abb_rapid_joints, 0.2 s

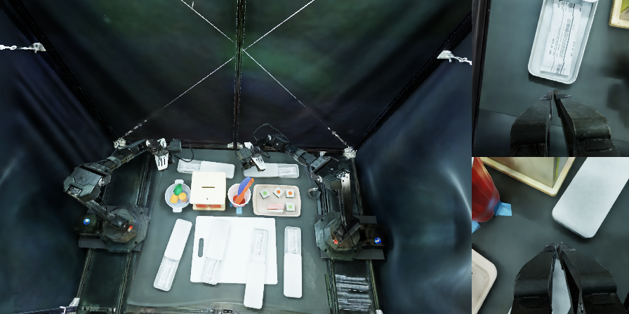R joints -50 31 -3 46 62 -102, 288 -42 67, -32 55 -77, 86 51 1, 0. L joints 71 3 35 -30 42 79, 311 291 61, 8 -39 -92, -97 -23 1, 0. Camera -212 -6 1234, 43 0 -90, 3 -100 2
T_ROB_R: MoveAbsJ [-50.3,31.2,-3.1,46.1,61.7,-102.4], vmax, fine, tool0;
T_ROB_R: g_MoveTo 0.0;
T_ROB_L: MoveAbsJ [71.4,3.1,35.2,-30.2,41.9,78.6], vmax, fine, tool0;
T_ROB_L: g_MoveTo 0.0;

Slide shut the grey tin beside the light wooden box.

T_ROB_R: MoveAbsJ [-49.8,32.4,-3.9,46.3,61.1,-102.4], vmax, fine, tool0;
T_ROB_L: MoveAbsJ [72.5,4.7,34.0,-30.7,41.8,80.2], vmax, fine, tool0;
